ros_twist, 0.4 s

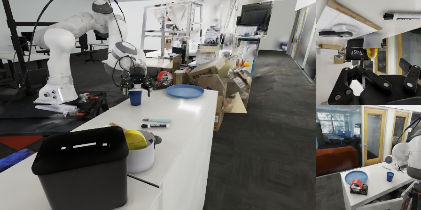R 449 -346 139, 3 -93 -38, 100 3 -1, 84. Camera 496 -1098 409, 5 92 -38, 100 -5 0

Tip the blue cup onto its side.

twist: {linear: {x: -0.010, y: 0.145, z: 0.004}, angular: {x: 0.10, y: 0.01, z: 0.03}}
gripper: {position: 0.084}
